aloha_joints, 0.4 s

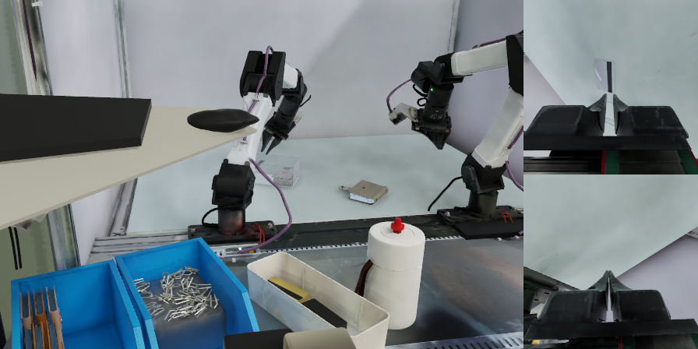R joints 14 66 49 -52 7 -58, 240 -301 124, 38 -4 -92, 87 -33 37, 0. L joints -27 135 115 -52 -26 9, 477 149 59, 45 26 -86, -43 -78 -46, 10. Camera -1033 393 534, 93 -14 -35, -15 -99 0
[-0.478, 2.363, 2.010, -0.904, -0.453, 0.165, 0.12, 0.241, 1.152, 0.861, -0.911, 0.128, -1.012, 0.00]

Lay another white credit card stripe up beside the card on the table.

[-0.391, 2.179, 1.965, -1.074, -0.036, 0.098, 0.11, 0.241, 1.152, 0.861, -0.911, 0.128, -1.012, 0.00]
